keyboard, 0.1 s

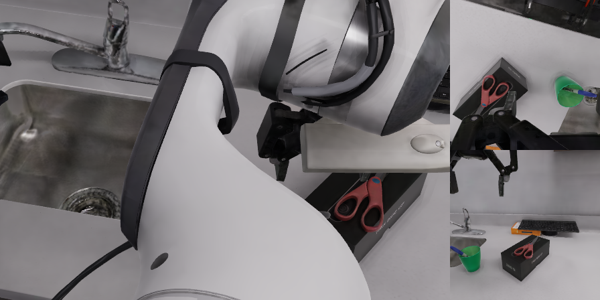R 103 586 483, -9 99 11, -99 -9 -7, 82. Camera 885, 0 75 66, 100 0 0

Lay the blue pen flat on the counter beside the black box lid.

> a9 f7 w10 k2 e3 j1
